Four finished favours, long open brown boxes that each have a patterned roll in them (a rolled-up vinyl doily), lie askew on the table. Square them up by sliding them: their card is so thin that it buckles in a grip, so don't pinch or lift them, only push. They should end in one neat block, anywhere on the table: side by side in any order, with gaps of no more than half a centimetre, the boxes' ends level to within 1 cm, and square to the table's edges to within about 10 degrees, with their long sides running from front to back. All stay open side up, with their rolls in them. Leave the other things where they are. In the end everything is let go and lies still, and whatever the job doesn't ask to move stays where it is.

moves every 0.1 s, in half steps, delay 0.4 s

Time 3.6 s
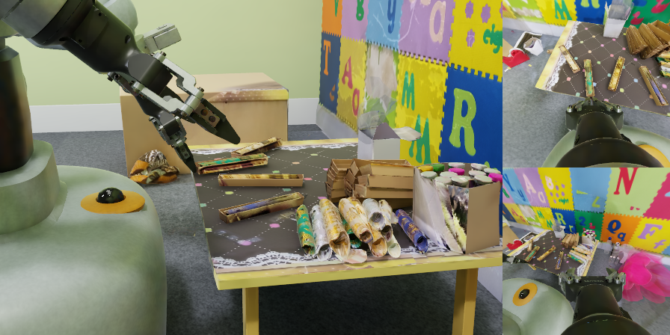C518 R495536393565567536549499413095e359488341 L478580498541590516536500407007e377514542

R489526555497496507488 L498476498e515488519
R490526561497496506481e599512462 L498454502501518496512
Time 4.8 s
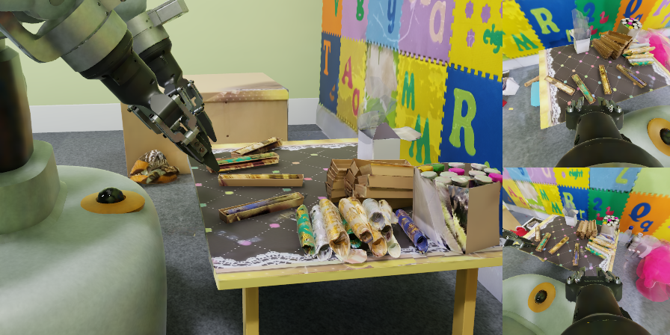C518 R490554425555577533552499415031e403495322 L486568502552585489480499402047e381482570

R497564536 L523506531499544496515
R497550518e534504503 L527508530497546495524
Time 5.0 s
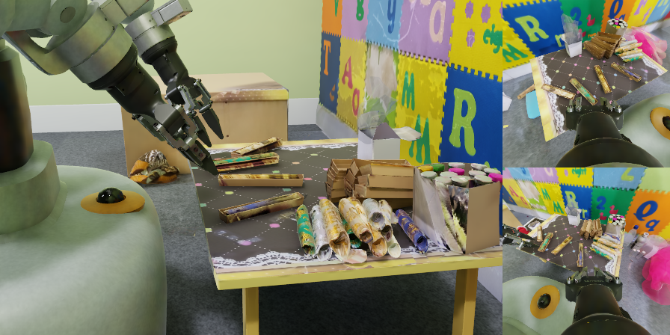C518 R490558432555577533552499415018e406501327 L487568504551583480464499407060e381476573

R497536506e541492490 L531510530497548493517
R502516498 L533514529497550493514
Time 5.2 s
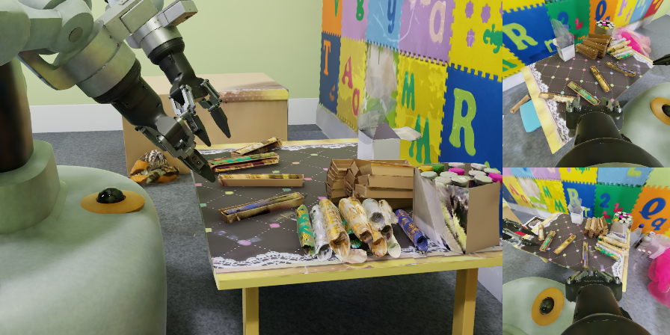C518 R489564438555576534553499415010e409505331 L489569505549582470449499414071e383471574

R500506498 L531518528495554495506
Re529488487 L526524525496536497500
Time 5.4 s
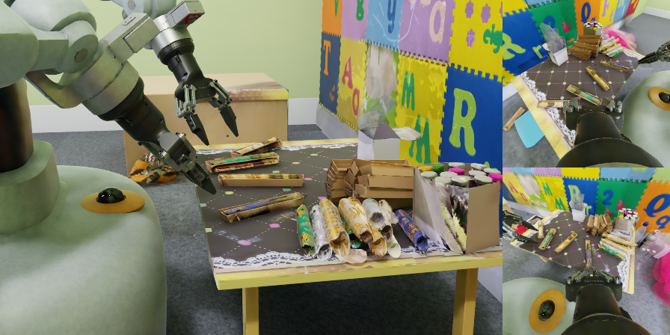C518 R489569441555576534552500415010e411507333 L491569506544580461434499425084e385469575

Re537486487 L522530523500514498500
L507520507
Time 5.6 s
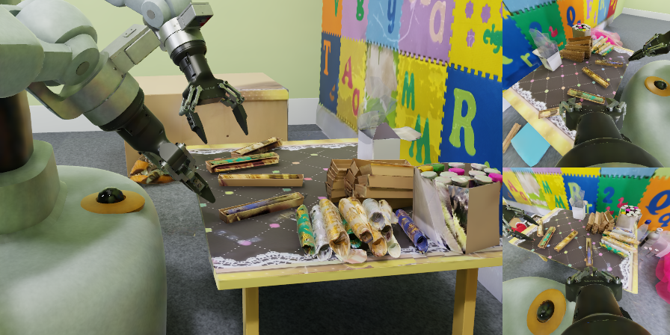C518 R489572441555576534553500415010e414507332 L493570508538579451421500439097e388471575

L502508502
hold
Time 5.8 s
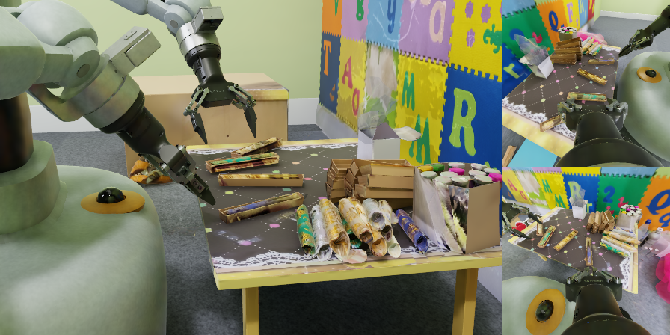C518 R489573441555577534553500415010e416506332 L495572509529577443411500454100e393474574

hold
hold
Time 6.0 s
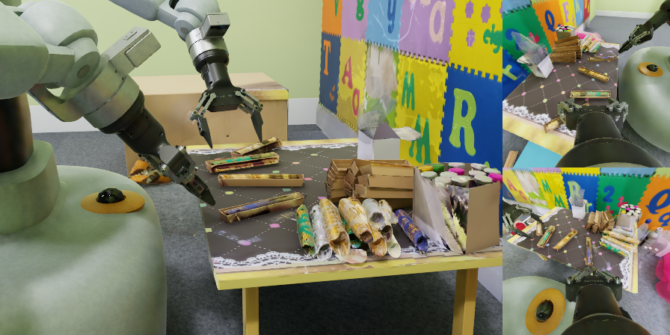C518 R489573441555577533553499415010e419505331 L497574511527577442409501458101e396476573

hold
hold
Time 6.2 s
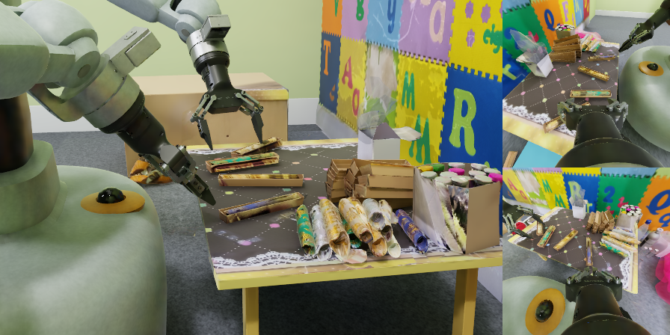C518 R489573441555577534553499415010e419505331 L497575511527577442409501458101e396476573

hold
hold
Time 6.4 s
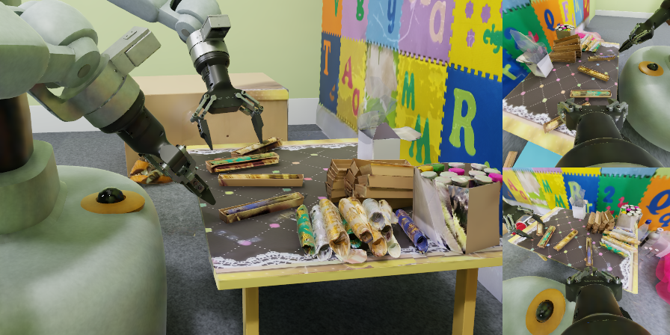C518 R489572441555577534553499415010e419505331 L497575511527577442409501458101e396476573

hold
R502512502 L500514498
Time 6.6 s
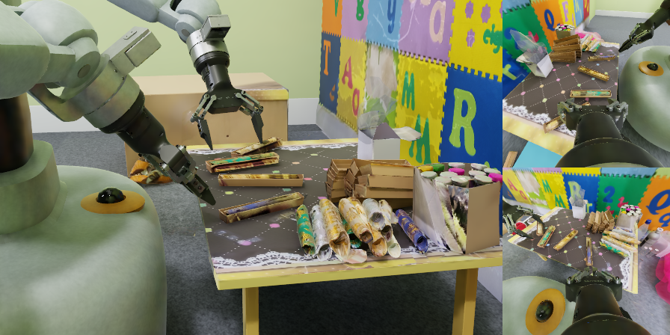C518 R489572441555577534553499415010e419505331 L497575511527577442409501458101e396476573

R501522504 L499528496498498500500
R505534505e520500502 L500536488
R507538507e526500503 L501538484
R517526509 L512522470500494502500
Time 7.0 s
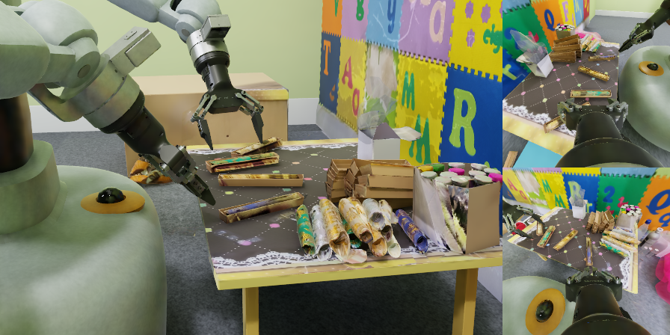C518 R489573441555577534553499415010e419505331 L497575511527577442409501458101e396477573

R522512514 L517510463500488502500
R527502519 L522500449500504500500
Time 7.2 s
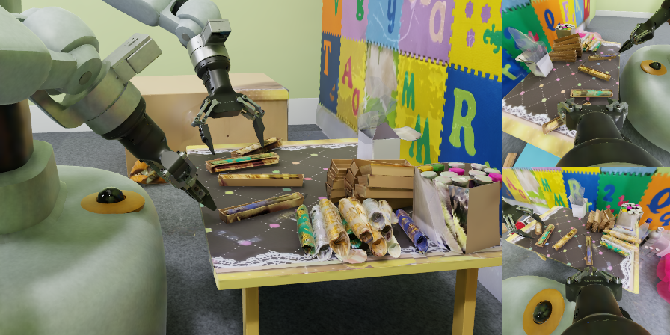C518 R489575441555577534553500415010e420505331 L497578511528577442410501457101e397478572

R527500519e532504512 L525496444498522500500
R529498518e537502509 L530494451498536500500
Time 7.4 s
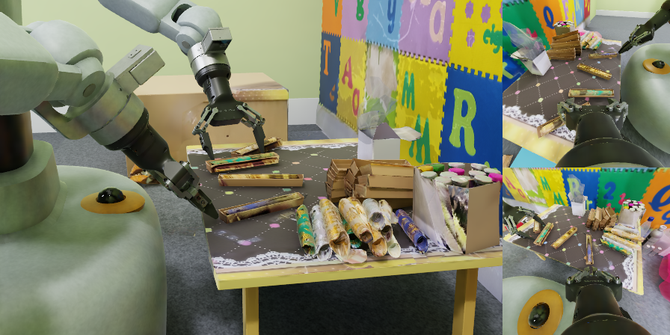C518 R490579442555577533553499415010e423506332 L498581509529577443410501456101e398480571

R529498518 L526498462500544500500
R520500512 L523500458502532500500e561530467
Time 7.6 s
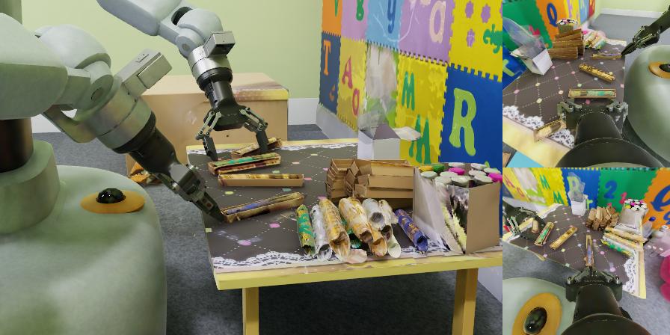C518 R492580443555577533553499415010e424507333 L500582505529577443411500454101e400482570

R511500508 L522500449502516498500e541530469
R501490504e524488494 L514498438498506500500
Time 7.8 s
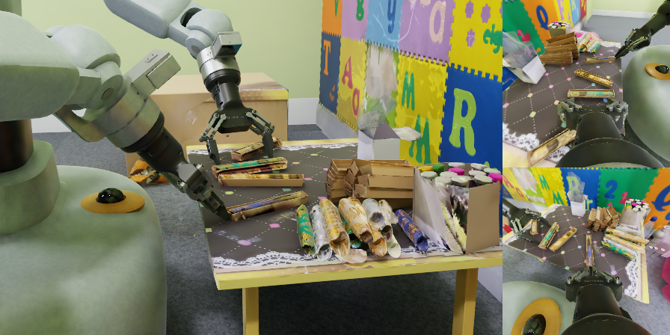C518 R495580445554577533553500415010e427508335 L502582499523577440407500464101e405485568

R498480502e527482487 L510500439
R498458498500484500507 L507498454
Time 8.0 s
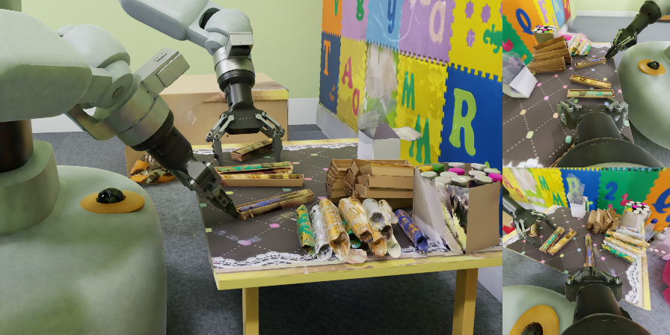C518 R498580446555577533553499415010e430508336 L504582495513577437402500479101e413487565

R498442498500472502507 L504498468
R517450495497456504521 L502490490
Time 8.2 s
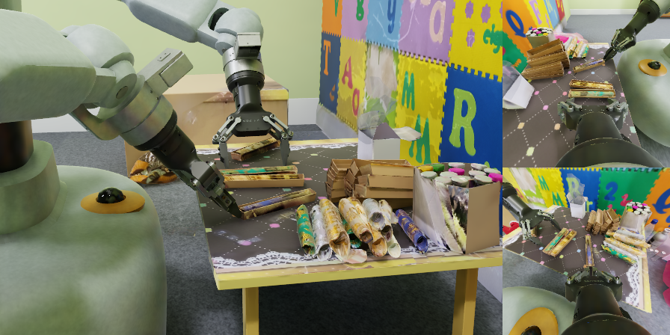C518 R498580447555577533552499415010e431508336 L506582489511577437401500483101e416490562

R530464502495444503517 L500480500
R546478493492446500525e587414472 L496456530504492501500
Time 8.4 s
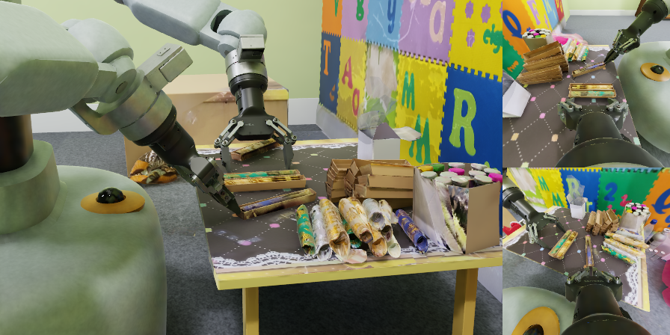C518 R497577447553577534554500416010e434506334 L506582484510577437401500483101e418492560

R544486494492450500516e584422488 L496440554508484502500
R544492496490452498523 L495448591518468501500
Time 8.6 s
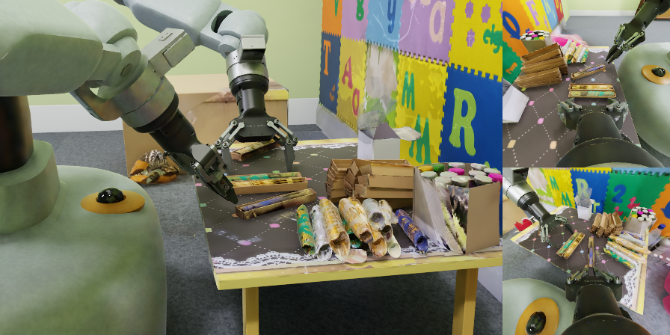C518 R496573447547578541565501424017e438500330 L507582481510577437401500484101e419492560

R541494498492452498515 L488466612526456505500
R539498499492452500523 L477482618526452511500e431470529
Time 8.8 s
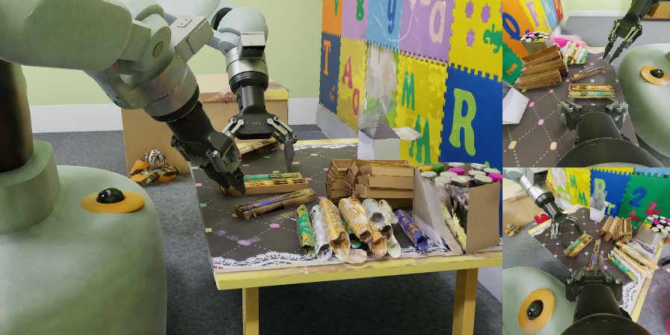C518 R498570448535580549579502439032e445492327 L506579482510577437402499483101e418491561

R543500500492454498516e574454529 L479488610524452513500e446482518
R544500506492450498524e578456540 L484494591520460512500
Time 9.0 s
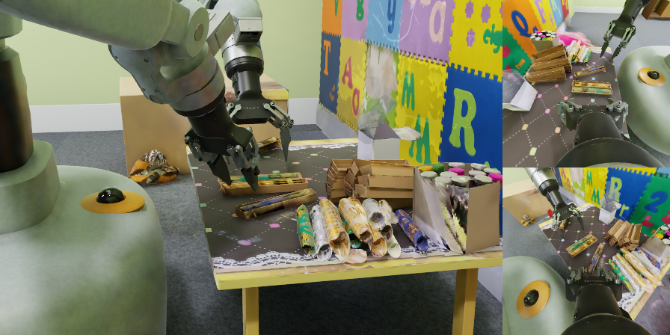C518 R500569448525581553589502455045e453485326 L506574490515580442403499474101e413487565

R542504504491446496517 L487496577516468511500
R547504507491444496527 L490498563513474509500
